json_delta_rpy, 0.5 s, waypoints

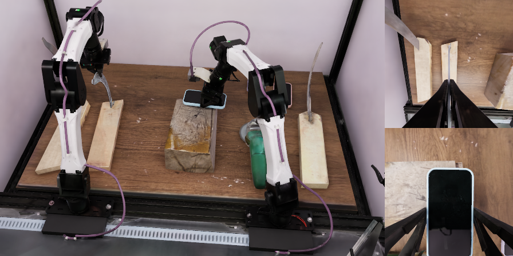R 410 -56 136, 6 42 -90, 99 -10 2, 75. L 403 309 227, 20 0 -98, 7 -100 1, 3. Camera -668 -92 1045, 71 5 -70, 8 -100 0

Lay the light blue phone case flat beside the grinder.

{"right": {"position": {"x": 33.0, "y": -62.2, "z": 14.3}, "rotation": {"roll": 1.0, "pitch": -0.8, "yaw": -5.0}, "grip": 0.38}, "left": {"position": {"x": -4.0, "y": 0.7, "z": 0.2}, "rotation": {"roll": -0.1, "pitch": 1.0, "yaw": -0.5}, "grip": 0.41}}
